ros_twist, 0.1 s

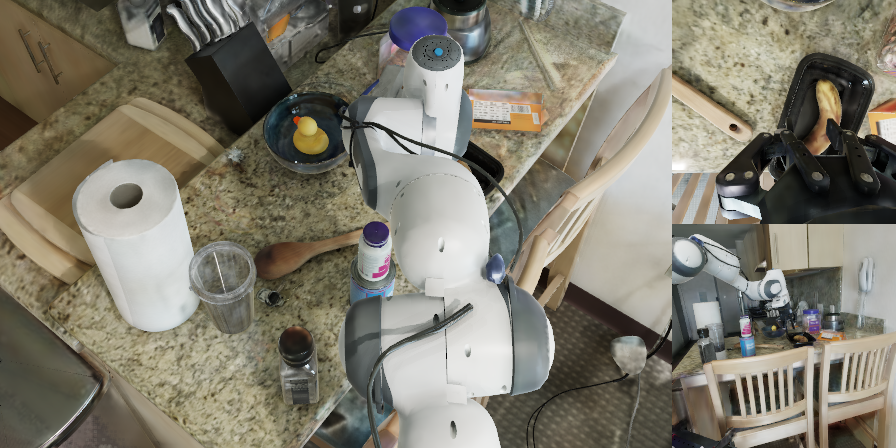R 723 -200 95, 25 -10 -96, 72 -64 25, 47. Camera -87 154 1124, 56 -13 -82, -23 -97 0

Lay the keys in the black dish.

twist: {linear: {x: -0.054, y: 0.118, z: 0.011}, angular: {x: 0.16, y: 0.15, z: 0.70}}
gripper: {position: 0.046}
